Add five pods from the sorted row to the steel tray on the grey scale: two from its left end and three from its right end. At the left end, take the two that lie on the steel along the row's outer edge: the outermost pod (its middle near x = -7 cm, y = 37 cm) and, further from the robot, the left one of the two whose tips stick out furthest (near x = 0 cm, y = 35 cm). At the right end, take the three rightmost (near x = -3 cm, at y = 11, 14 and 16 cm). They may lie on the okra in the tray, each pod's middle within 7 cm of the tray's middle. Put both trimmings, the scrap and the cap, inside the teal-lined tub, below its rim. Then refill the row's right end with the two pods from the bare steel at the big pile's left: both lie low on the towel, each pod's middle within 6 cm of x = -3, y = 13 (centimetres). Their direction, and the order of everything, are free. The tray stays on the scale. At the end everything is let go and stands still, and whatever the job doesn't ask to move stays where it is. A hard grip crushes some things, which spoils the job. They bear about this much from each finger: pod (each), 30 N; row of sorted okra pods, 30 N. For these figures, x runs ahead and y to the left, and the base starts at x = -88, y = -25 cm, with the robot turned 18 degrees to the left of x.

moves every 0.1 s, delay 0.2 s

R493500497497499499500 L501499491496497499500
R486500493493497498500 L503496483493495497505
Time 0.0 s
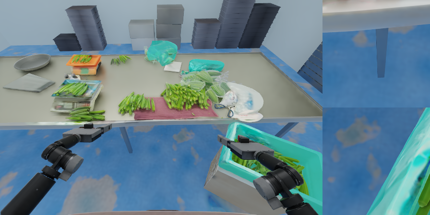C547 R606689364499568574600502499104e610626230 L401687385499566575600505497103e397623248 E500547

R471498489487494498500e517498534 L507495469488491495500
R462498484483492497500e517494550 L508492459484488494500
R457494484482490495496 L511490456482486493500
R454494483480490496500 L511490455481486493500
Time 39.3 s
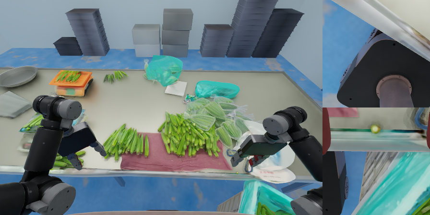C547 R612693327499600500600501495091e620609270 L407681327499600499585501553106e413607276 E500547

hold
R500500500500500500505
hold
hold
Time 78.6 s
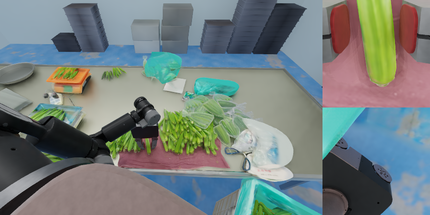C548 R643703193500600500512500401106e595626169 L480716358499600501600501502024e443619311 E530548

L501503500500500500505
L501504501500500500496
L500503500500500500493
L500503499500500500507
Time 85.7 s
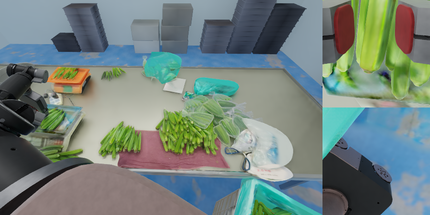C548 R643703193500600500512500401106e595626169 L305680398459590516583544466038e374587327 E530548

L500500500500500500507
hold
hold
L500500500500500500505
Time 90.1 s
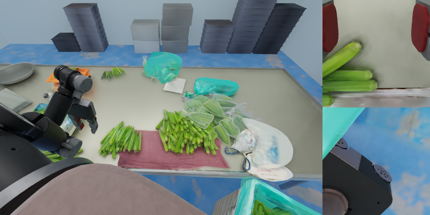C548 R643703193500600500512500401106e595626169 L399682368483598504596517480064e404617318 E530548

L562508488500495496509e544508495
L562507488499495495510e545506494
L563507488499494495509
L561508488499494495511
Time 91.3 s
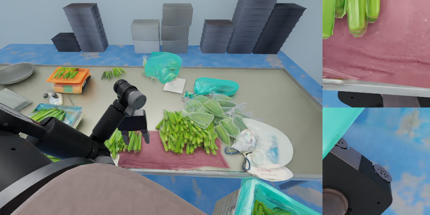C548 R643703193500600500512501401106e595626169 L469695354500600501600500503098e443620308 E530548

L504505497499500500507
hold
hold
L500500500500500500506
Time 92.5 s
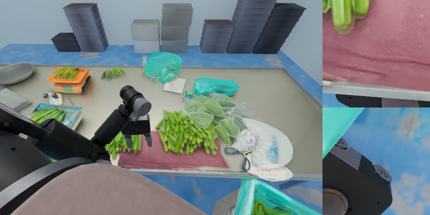C548 R643703193500600500512501401106e595626169 L471697352499600500600501503100e444621306 E530548

L500500500500500500507
hold
hold
L500500500500500500508
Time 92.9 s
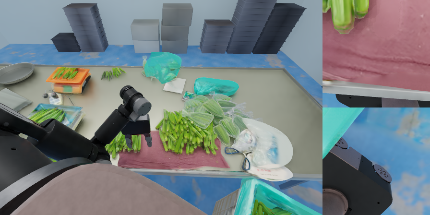C548 R643703193500600500512501401106e595626169 L471697352499600500600501503095e444621306 E530548

hold
hold
L500500500500500500508
hold
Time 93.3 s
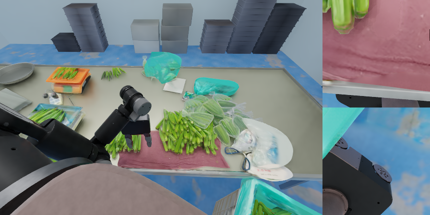C548 R643703193500600500512501401106e595626169 L471697352499600500600501503103e444621306 E530548

hold
L500500500500500500507
hold
hold
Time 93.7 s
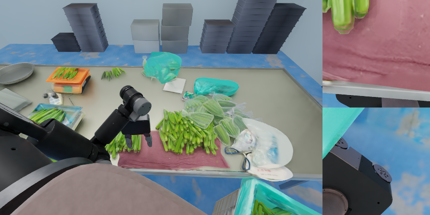C548 R643703193500600500512501401106e595626169 L471697352499600500600501503099e444621306 E530548

L500500500500500500507
hold
hold
L500500500500500500507
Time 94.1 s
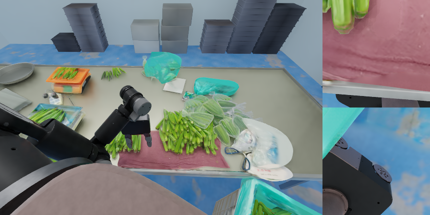C548 R643703193500600500512501401106e595626169 L471697352499600500600501503096e444621306 E530548

hold
hold
L500500500500500500508
hold
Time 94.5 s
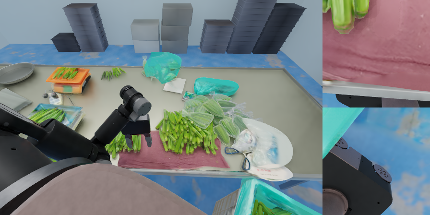C548 R643703193500600500512501401106e595626169 L471697352499600500600501503103e444621306 E530548

hold
L500500500500500500507
hold
hold
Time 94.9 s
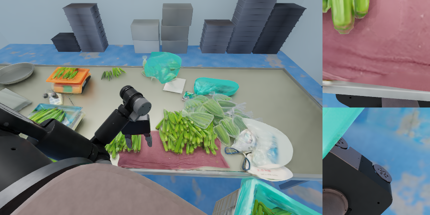C548 R643703193500600500512501401106e595626169 L471697352499600500600501503099e444621306 E530548

L500500500500500500507
hold
hold
L500500500500500500507
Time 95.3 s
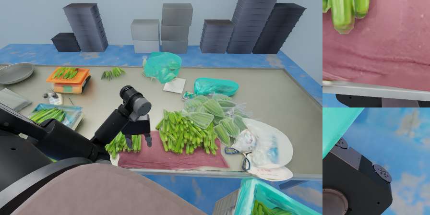C548 R643703193500600500512501401106e595626169 L471697352499600500600501503096e444621306 E530548

hold
hold
L500500500500500500508
hold
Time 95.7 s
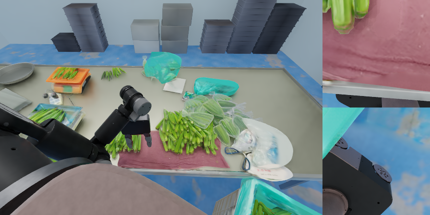C548 R643703193500600500512501401106e595626169 L471697352499600500600501503103e444621306 E530548

hold
L500500500500500500507
hold
hold
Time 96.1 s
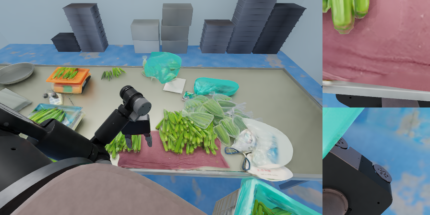C548 R643703193500600500512501401106e595626169 L471697352499600500600501503099e444621306 E530548

L500500500500500500506
hold
hold
L500500500500500500507
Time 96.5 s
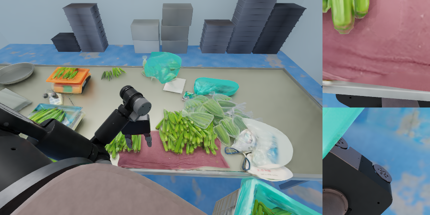C548 R643703193500600500512501401106e595626169 L471697352499600500600501503096e444621306 E530548

hold
hold
L500500500500500500508
hold
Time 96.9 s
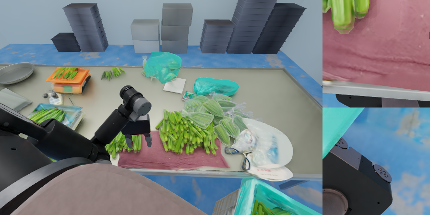C548 R643703193500600500512501401106e595626169 L471697352499600500600501503103e444621306 E530548

hold
L500500500500500500506
hold
hold
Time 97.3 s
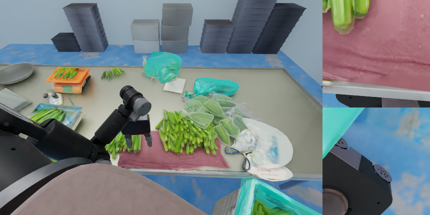C548 R643703193500600500512501401106e595626169 L471697352499600500600501503099e444621306 E530548

L500500500500500500507
hold
hold
L500502495501498500507
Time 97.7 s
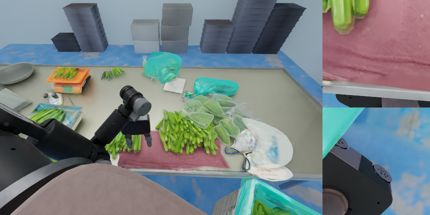C548 R643703193500600500512501401106e595626169 L471697352499600500600501503096e444621306 E530548

L501504489503496500500
L502506483504494500500
L502506480504492501507
L501505484502494501500e492507485
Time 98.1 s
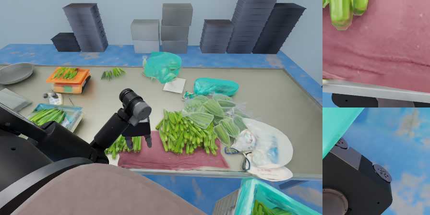C548 R643703193500600500512501401106e595626169 L471698349499600504600500508103e443623301 E530548

L501503489502497500500e489506494
L500508495501499500508
L500513498
L499518500
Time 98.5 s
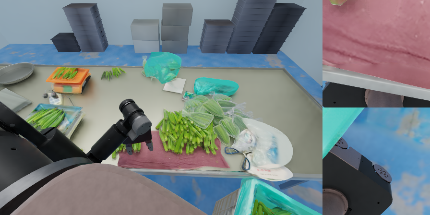C548 R643703193500600500512501401106e595626169 L472700344499600507599500515099e441626295 E530548

L499522499500500500507
L498523499e486504499
L498522499e486504501
L498517500500500501508
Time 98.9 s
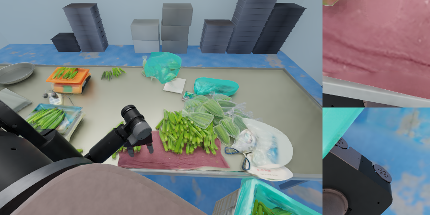C548 R643703193500600500512501401106e595626169 L473709344499600507599500515095e438627293 E530548

L499512499
L505506501500500500490
L511502503500500500495
L514500504500500500496
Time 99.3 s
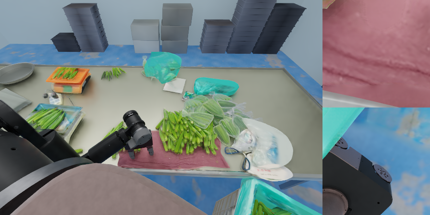C548 R643703193500600500512501401106e595626169 L473715344498600507599501515085e436627294 E530548

L515500504500500500486
L516500505500500500496
L516500505500500500487
L514500504500500500492e504497511
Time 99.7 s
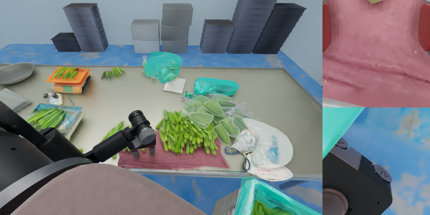C548 R643703193500600500512501401106e595626169 L478715345498600507599501515063e439626297 E530548

L513500504e502497511
L506493502500501500515
L499487500
L497482507500497499505
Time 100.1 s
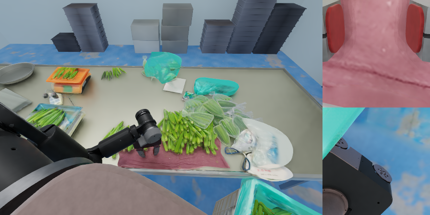C548 R643703193500600500512501401106e595626169 L483714346498600506599501515048e442624301 E530548

L495479515499494499508
L494486529498490499500
L494493540497485499500
L494495537497486499511
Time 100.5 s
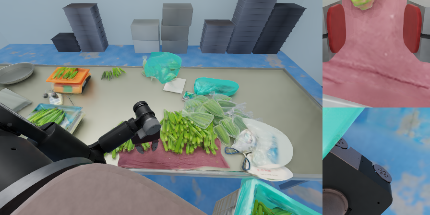C548 R643703193500600500512501401106e595626169 L482707352499600504597500523046e443621306 E530548

L495495530497490499500
L497496522499493499500
L497498515500495500506
L499500506499498500505
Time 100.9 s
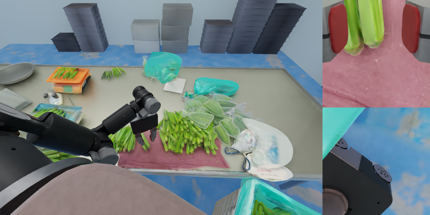C548 R643703193500600501512501401106e595626169 L480705366500600501592500539056e446615316 E530548

hold
hold
L500500500500500500508
hold
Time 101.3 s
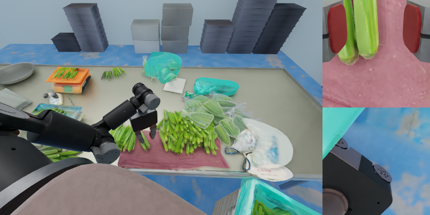C548 R643703193500600501512501401106e595626169 L479706367499600499591501541060e446614319 E530548

hold
L500500500500500500508
hold
hold
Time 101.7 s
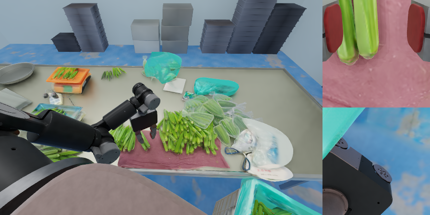C548 R643703193500600501512501401106e595626169 L479706367499600499591501541059e446614319 E530548

L500500500500500500505
L500500500500500500507
hold
hold
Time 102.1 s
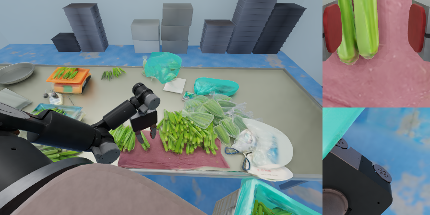C548 R643703193500600501512501401106e595626169 L479706367499600499591501541056e446614319 E530548

L500500500500500500508
hold
hold
L500500500500500500505
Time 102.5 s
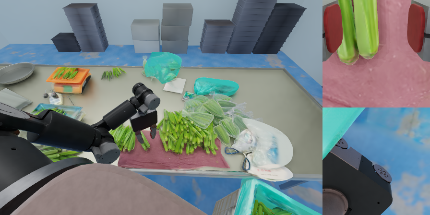C548 R643703193500600501512501401106e595626169 L479706367499600499591501541051e446614319 E530548

L500500500500500500507
hold
hold
L500500500500500500507
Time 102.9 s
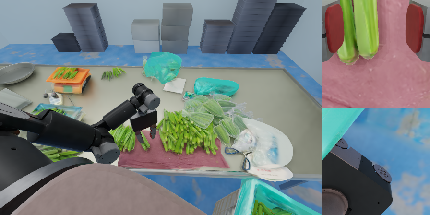C548 R643703193500600501512501401106e595626169 L479706367499600499591501541050e446614319 E530548

hold
hold
hold
L500500500500500500509
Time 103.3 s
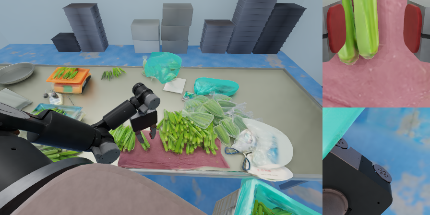C548 R643703193500600501512501401106e595626169 L479706367499600499591501541051e446614319 E530548

hold
hold
L500500500500500500506
L500500500500500500505
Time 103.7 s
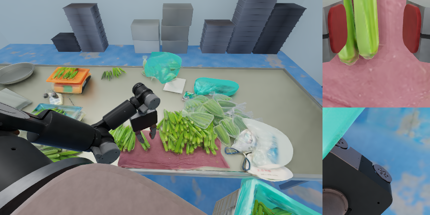C548 R643703193500600501512501401106e595626169 L479706367499600499591501541055e446614319 E530548

hold
hold
L500500500500500500509
hold
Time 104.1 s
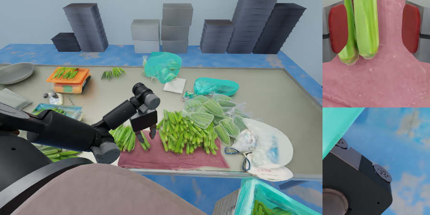C548 R643703193500600501512501401106e595626169 L479706367499600499591501541060e446614319 E530548

hold
L500500500500500500506
L500500500500500500505
hold
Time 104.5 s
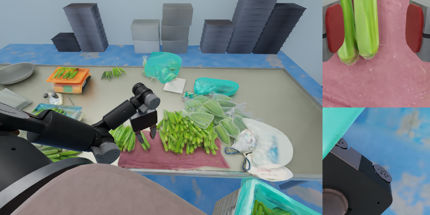C548 R643703193500600501512501401106e595626169 L479706367499600499591501541059e446614319 E530548

hold
L500500500500500500509
hold
hold
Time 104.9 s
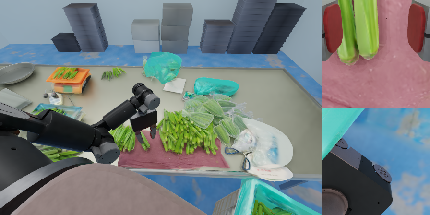C548 R643703193500600501512501401106e595626169 L479706367499600499591501541058e446614319 E530548

L500500500500500500506
hold
hold
hold
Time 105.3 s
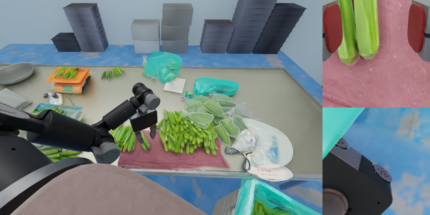C548 R643703193500600501512501401106e595626169 L479706367499600499591501541054e446614319 E530548

L500500500500500500509
hold
hold
L500500500500500500506
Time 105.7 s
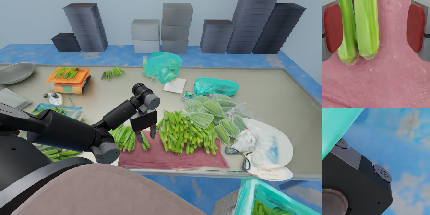C548 R643703193500600501512501401106e595626169 L479706367499600499591501541054e446614319 E530548

hold
hold
hold
L500500500500500500508
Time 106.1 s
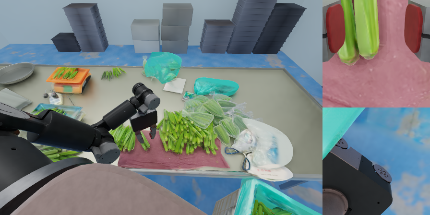C548 R643703193500600501512501401106e595626169 L479706367499600499591501541050e446614319 E530548

hold
hold
hold
L500500500500500500508
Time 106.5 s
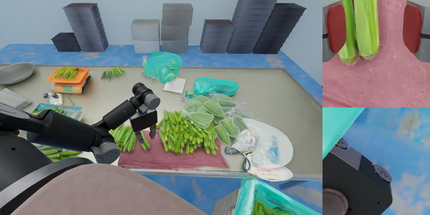C548 R643703193500600501512501401106e595626169 L479706367499600499591501541052e446614319 E530548

L505505500500495500493
L510510499500490500495
L508511499500493500512
L504510500
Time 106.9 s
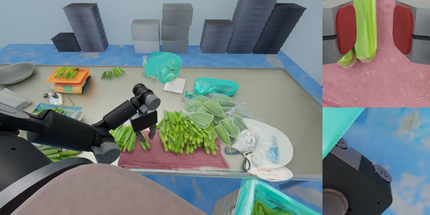C548 R643703193500600501512501401106e595626169 L480708367499600500588501547053e446614319 E530548

L501511500
L500510499500500500508
L504506502
L509502505
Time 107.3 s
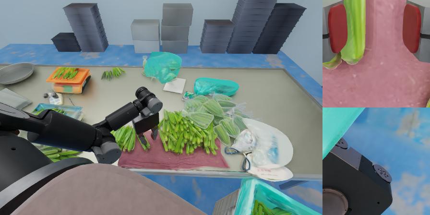C548 R643703193500600501512501401106e595626169 L482712367500600500587500549051e447613319 E530548

L512500507500500500506
L512500507
L511501506
L511500507500500500505
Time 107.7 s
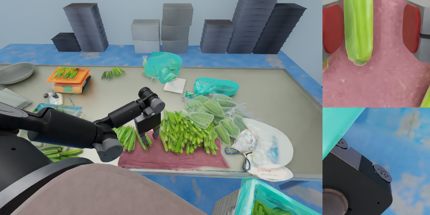C548 R643703193500600501512501401106e595626169 L486713370499600500587501549043e449610322 E530548

L503498502500500500507
L496496498
L493497496
L490500493500499500507
